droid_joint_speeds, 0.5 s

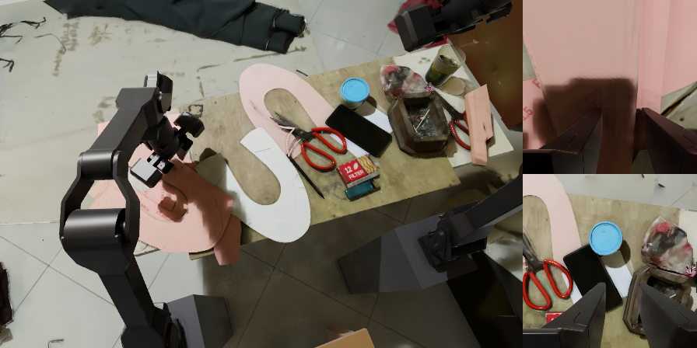R joints -2 96 116 -87 -3 -7, 349 -311 298, 37 5 -93, 10 -99 -1, 20. L joints -15 121 89 -59 1 -53, 374 203 28, -2 0 -100, 61 -79 -1, 25. Camera 12 102 750, 35 -11 -93, -30 -95 0

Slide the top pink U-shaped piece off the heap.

[0.00, 0.00, 0.00, 0.00, 0.00, 0.00, 0.77, 0.00, 0.02, -0.03, 0.05, 0.00, 0.00, 0.69]
